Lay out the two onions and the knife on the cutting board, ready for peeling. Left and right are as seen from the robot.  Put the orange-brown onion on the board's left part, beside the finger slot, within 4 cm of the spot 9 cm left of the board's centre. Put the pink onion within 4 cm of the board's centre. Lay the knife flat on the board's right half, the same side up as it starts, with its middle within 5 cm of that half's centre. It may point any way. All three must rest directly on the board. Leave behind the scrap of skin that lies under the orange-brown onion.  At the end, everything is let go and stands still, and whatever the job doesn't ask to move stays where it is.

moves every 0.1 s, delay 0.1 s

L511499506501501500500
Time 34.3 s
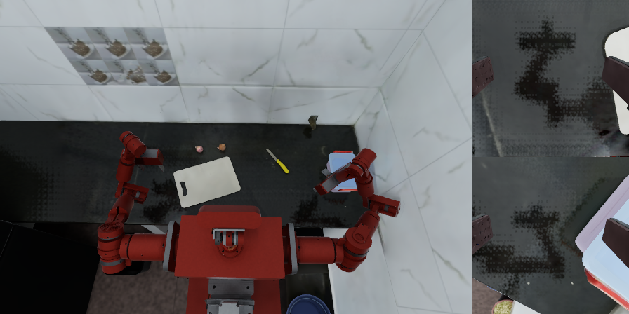C563 R600774353498597523581488557094e639752324 L396784376503600502600497496094e378759339

L525498511502502499500
L541497518504503499493
L551497523505503499493e519489514
L557497526506504499491e520487515
L557498526506505499493
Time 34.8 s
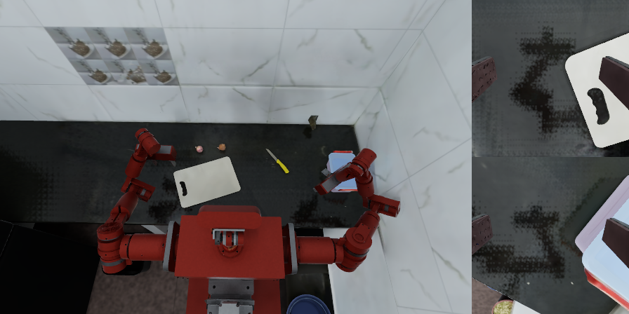C563 R600774353498597523581488557094e639752324 L416783386502600509600499491085e387755344

L559499526507506498492
L559499526507505498494
L558500526507505499492
L559500526507505499493
L559502526506505499495
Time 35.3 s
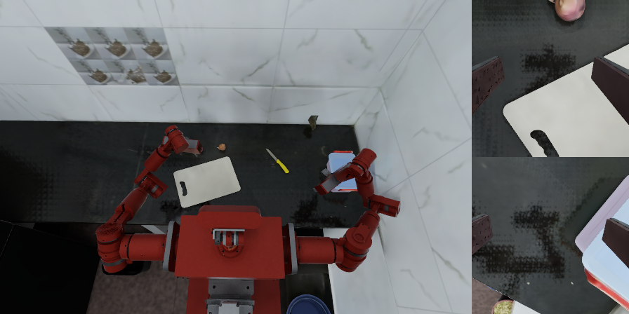C563 R600774353498597523581488557094e639752324 L446783400504598521598499483073e403749349

L559503525506505499500
L557505524506505499500
L555508524505505499500e529479504
L544508518504503499500e521481504
L533506512503502498500
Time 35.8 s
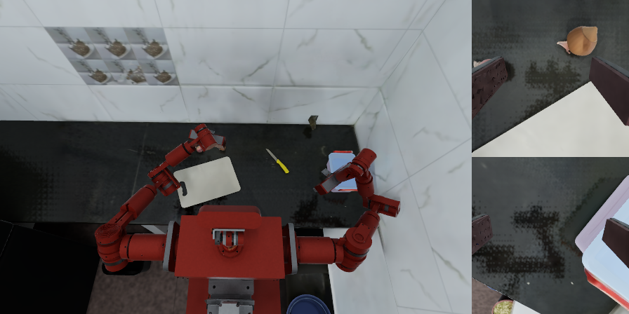C563 R600774353498597523581488557094e639752324 L472786413506595531597502475071e418741351

L518504505
L508501500
L504500498
L503500499
L503501499
L503501498
L502500499
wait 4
L505509500
L510517500
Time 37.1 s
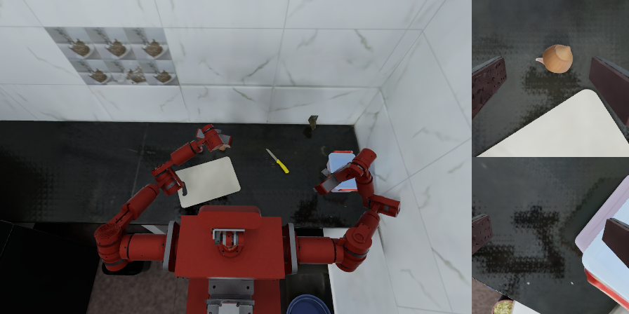C563 R600774353498597523581488557094e639752324 L478788414508594532597500474071e422739351

L510524503500501501492
L507528507500501501492
L504523506500500500493
L502516505500500500495
L501507503500500500464
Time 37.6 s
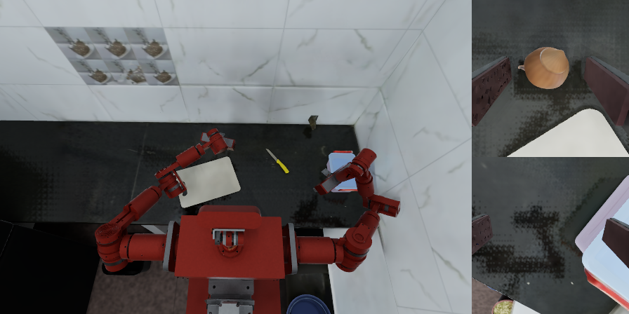C563 R600774353498597523581488557094e639752324 L481800417508595532596501473062e425741349

L500502500500500500465
L500500500500500500480
L500500500500500500492
L500500500500500500493
L500500500500500500493
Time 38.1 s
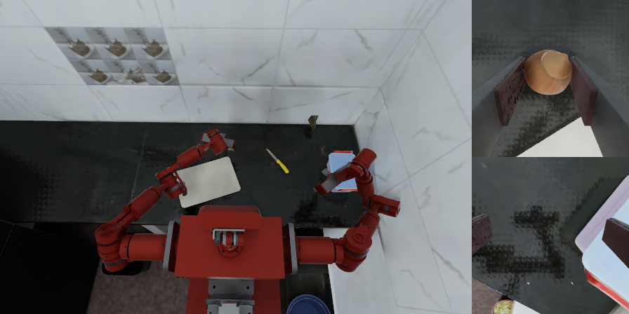C563 R600774353498597523581488557094e639752324 L481801417508595532596501473034e425740349

L500489500
L500479500
L499473499
L497472497
L498483498
L499495499
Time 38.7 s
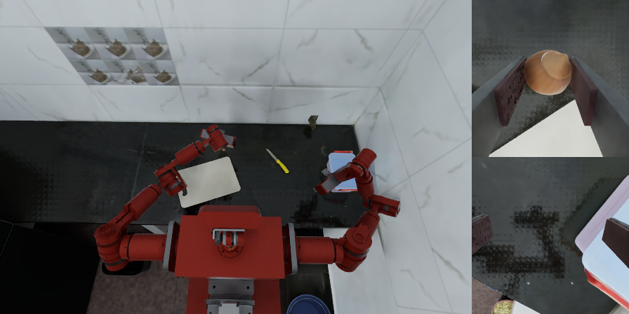C563 R600774353498597523581488557094e639752324 L481789416508594532596502472034e425737351

hold
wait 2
L495499493499500500490
L489498485
L480497475497500501490
L475497468496500501490
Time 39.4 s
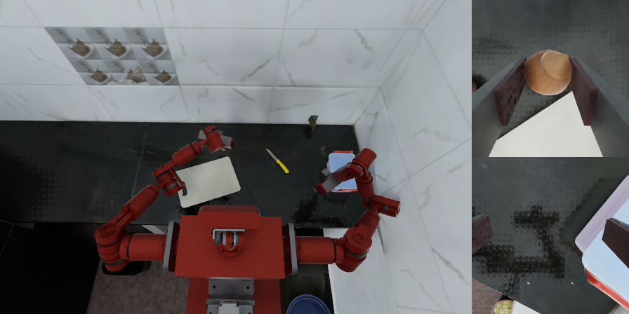C563 R600774353498597523581488557094e639752324 L476788410508595530596501472034e420741350

L470498461495500501490
L465498456494500502490
L463499453494500502490e471518495
L463500452494499502490e472518493
L462502452493500502490
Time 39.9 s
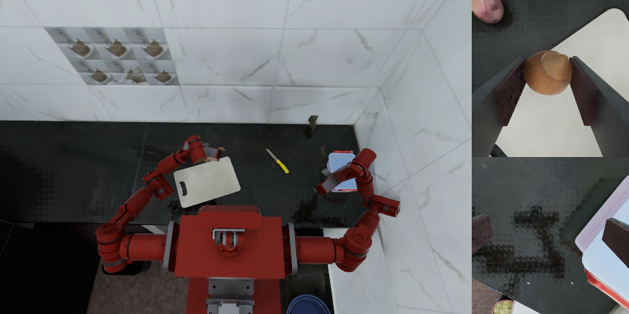C563 R600774353498597523581488557094e639752324 L458786387505598520596501474034e407751348

L463504452494500501490
L466510456495500501490
L469516460495500501490
L480524474
L490529487
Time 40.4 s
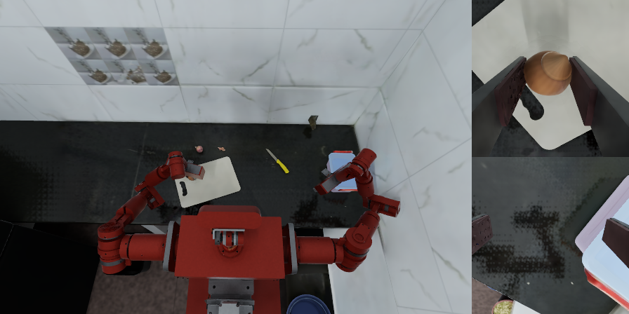C563 R600774353498597523581488557094e639752324 L442793366503599512596500474034e396762341

L496524494
L498516498
L499508499500500500525
L500502500500500500525
L500500500500500500513e506504497
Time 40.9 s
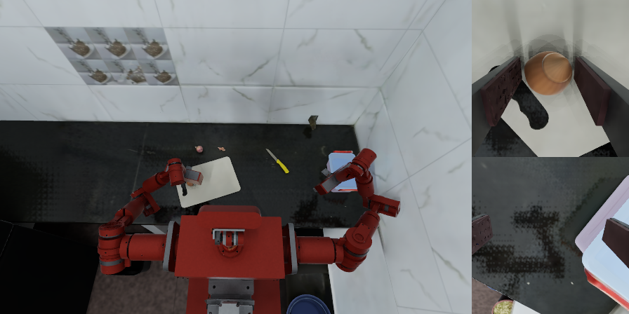C563 R600774353498597523581488557094e639752324 L441800365503599511597500474058e392767337

Le506504497
hold
hold
hold
L500488500
L500475501
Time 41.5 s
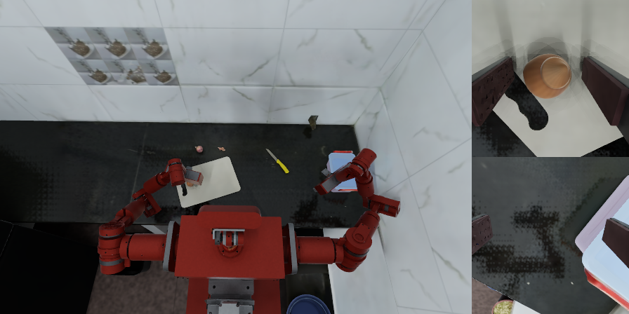C563 R600774353498597523581488557094e639752324 L441799364502599511596501473058e395765338

L503462512500501500500
L504454521500502500500
L507466539500503500505
L509483554500504501506e498459524
L508496560500503501507e499462520
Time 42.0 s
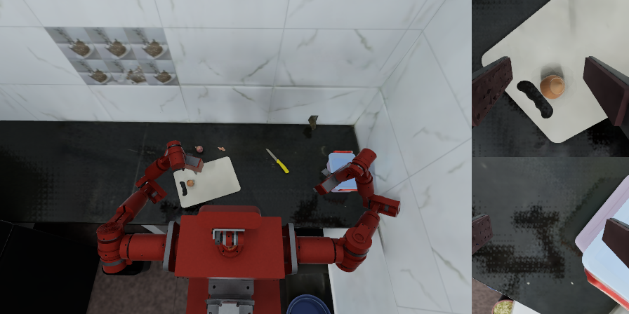C563 R600774353498597523581488557094e639752324 L444783380502599510595501470063e401751348

L508501561500503500505
L508507558499503500500
L508509556
L507510543500501500500
L506508531
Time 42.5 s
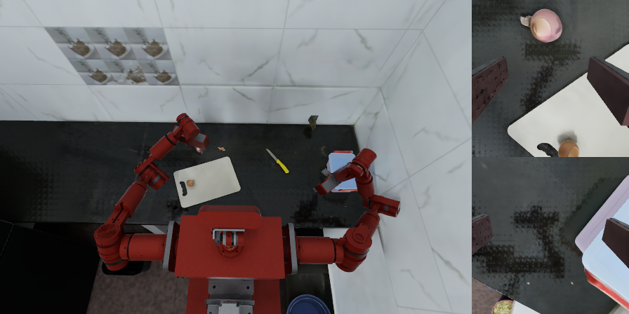C563 R600774353498597523581488557094e639752324 L448787409502600509594501465068e404736355

L503504515
L501500504
hold
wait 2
L502510500499501501500
L503519500
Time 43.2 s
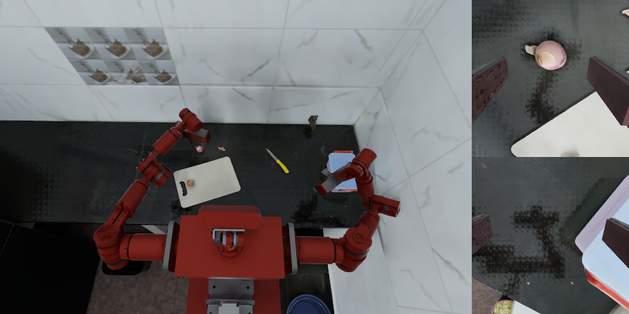C563 R600774353498597523581488557094e639752324 L449789413502600509594501465068e408733355

L502525501500501500496
L501530501
L501524501499500500494
L500516501499500500495
L501507501500500500463
